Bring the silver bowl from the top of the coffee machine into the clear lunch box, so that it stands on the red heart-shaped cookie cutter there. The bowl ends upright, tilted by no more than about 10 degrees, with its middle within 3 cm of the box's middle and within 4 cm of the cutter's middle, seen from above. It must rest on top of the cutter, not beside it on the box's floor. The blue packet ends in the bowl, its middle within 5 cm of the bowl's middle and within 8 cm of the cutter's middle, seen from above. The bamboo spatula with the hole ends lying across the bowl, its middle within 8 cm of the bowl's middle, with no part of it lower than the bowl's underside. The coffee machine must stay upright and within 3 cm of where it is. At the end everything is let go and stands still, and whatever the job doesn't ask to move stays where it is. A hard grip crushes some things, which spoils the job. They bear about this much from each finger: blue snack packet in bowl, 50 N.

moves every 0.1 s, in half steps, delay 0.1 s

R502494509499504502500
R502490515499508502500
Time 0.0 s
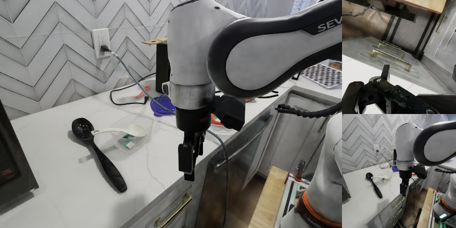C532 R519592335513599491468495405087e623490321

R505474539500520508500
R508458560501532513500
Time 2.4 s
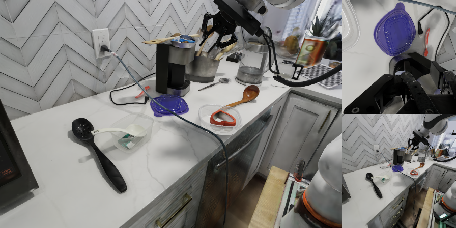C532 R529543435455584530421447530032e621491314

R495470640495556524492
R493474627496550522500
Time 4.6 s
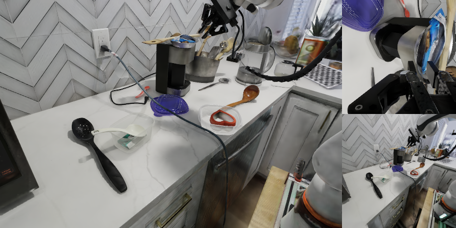C532 R529538463455577545446437555022e609488327

R479544544499470498500
R467552541499478498500
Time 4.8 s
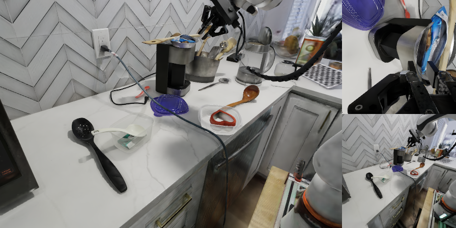C532 R529540466453577542442437551022e608487331

R465548527499486498500
R467536520501490498500
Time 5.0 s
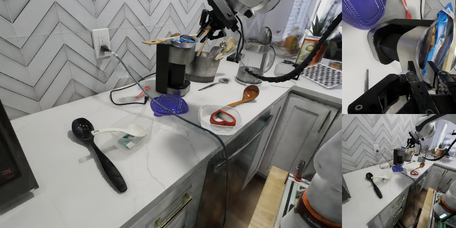C532 R528544469451578539440437550022e606487335

R475524516502492499500
R482518513502494501500
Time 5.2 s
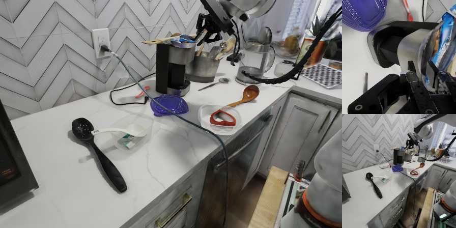C532 R525547471451578538439438549022e605488338

R487510509502496501479
R493504504502496501479
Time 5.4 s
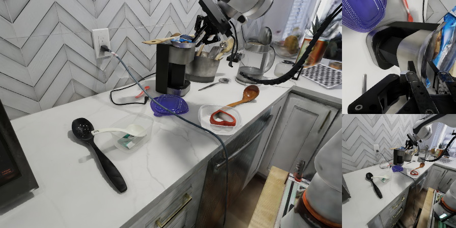C532 R524548471451578538439438549020e604488339

R495500503502496499482
R496498501502496499492
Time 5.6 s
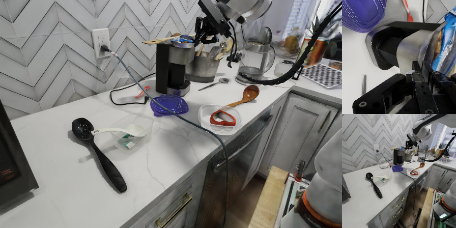C532 R524549472451578538439438549006e604488340

hold
hold
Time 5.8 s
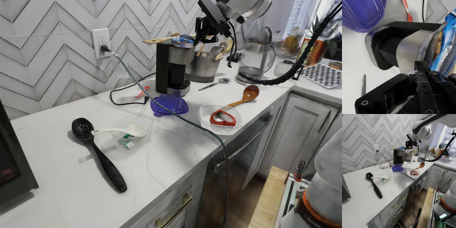C532 R524549472451578538439438549003e604488340

hold
hold
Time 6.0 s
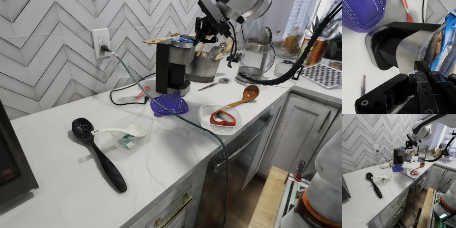C532 R523549472450578537438438548003e604488340

hold
hold
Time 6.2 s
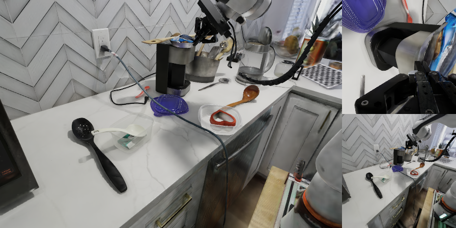C532 R523549472450578537438438548003e604488340

hold
hold
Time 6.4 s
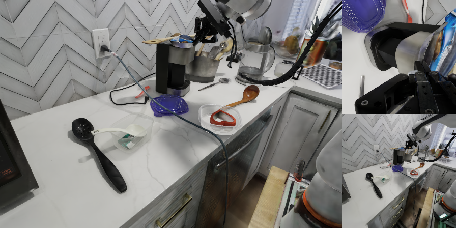C532 R523549472450578537438438547003e604488340

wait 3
R502488501
R502476501
R510460493500494500498
R517448484500490500498
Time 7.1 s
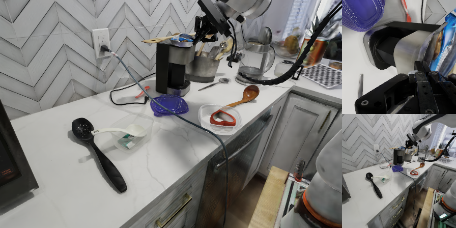C532 R523547472450578538437437546003e604488340

R538454463498476499498
R554464443498466501498
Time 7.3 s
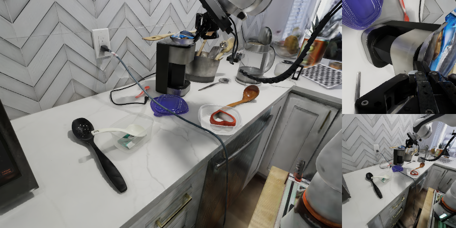C532 R524544473450578537436437544003e604488340

R565474427498456501498
R566478417496450505498
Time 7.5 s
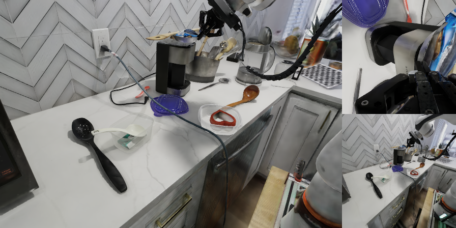C532 R528542471448579533431438539003e606488338

R561486409496448505498
R558492406496446507498
